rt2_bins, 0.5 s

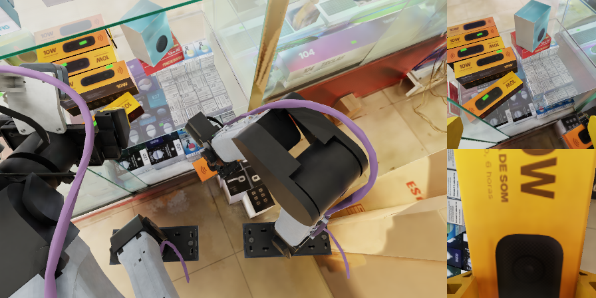R 233 -18 433, 24 -7 -97, -86 -47 -18, 58. L 190 206 798, 84 2 -54, 1 -100 -2, 93. Camera -1 -1 1137, 35 -2 -94, -4 -100 1

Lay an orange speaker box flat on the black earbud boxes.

0 145 112 83 131 132 105 206 128 128 128 128 128 128 0
